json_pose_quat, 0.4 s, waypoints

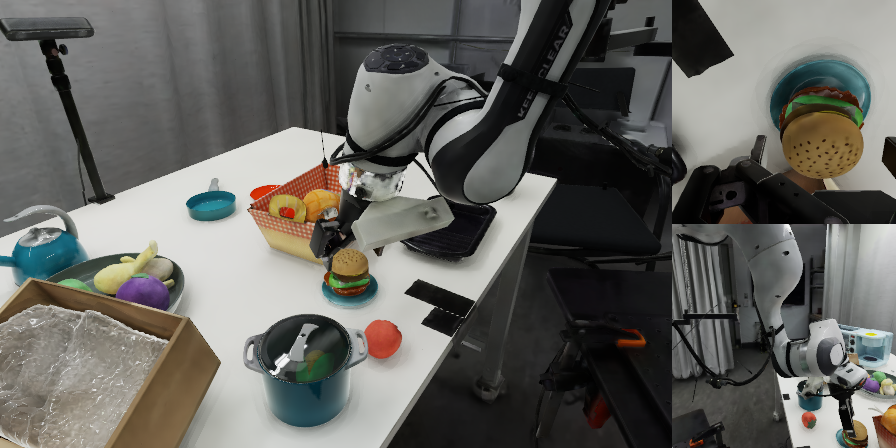R 538 -190 63, 17 -26 -95, 83 55 0, 88. Camera 482 397 459, 12 -87 -48, -99 -13 -2
{"arm": {"position": [0.538, -0.190, 0.063], "rotation": [0.136, 0.466, 0.871, -0.075], "gripper": 0.088}}

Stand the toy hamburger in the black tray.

{"arm": {"position": [0.545, -0.199, 0.043], "rotation": [0.143, 0.470, 0.867, -0.080]}}
